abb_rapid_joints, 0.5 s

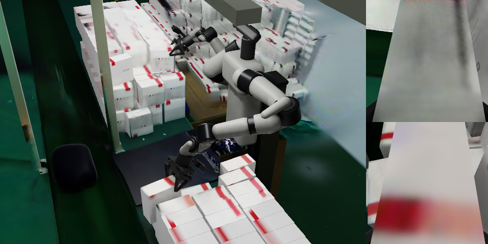R joints 44 27 114 -138 31 68 -81, 158 -523 393, 86 -10 -50, -12 -99 -2, 54. L joints -28 93 -29 -129 -61 -34 -43, 428 321 271, 45 10 -89, -19 98 2, 60. Camera 785 1440 1354, -28 -78 -56, -94 33 0
T_ROB_R: MoveAbsJ [43.6,26.5,114.1,-138.0,31.1,68.2,-81.1], vmax, fine, tool0;
T_ROB_R: g_MoveTo 54.3;
T_ROB_L: MoveAbsJ [-27.6,92.6,-29.0,-129.0,-61.2,-34.5,-43.3], vmax, fine, tool0;
T_ROB_L: g_MoveTo 59.8;

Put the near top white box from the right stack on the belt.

T_ROB_R: MoveAbsJ [46.8,31.2,112.5,-141.3,44.7,58.8,-88.2], vmax, fine, tool0;
T_ROB_R: g_MoveTo 41.7;
T_ROB_L: MoveAbsJ [-31.2,69.4,-27.3,-120.5,-59.8,-38.6,-61.5], vmax, fine, tool0;
T_ROB_L: g_MoveTo 46.5;
